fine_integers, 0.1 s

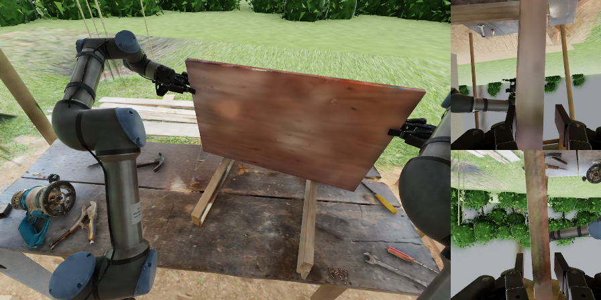R 547 -551 455, 25 96 -10, -97 24 -9, 33. L 685 164 461, -8 -95 -29, 99 -11 7, 42. Camera -113 -142 844, 74 16 -65, 22 -98 0
54721,-55130,45457,-11401,13428,9183,3322,68504,16447,46095,15360,13066,-10561,4180

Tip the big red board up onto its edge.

55171,-55153,44230,-11368,13470,9239,3314,68686,16450,46189,15479,13165,-10478,4080
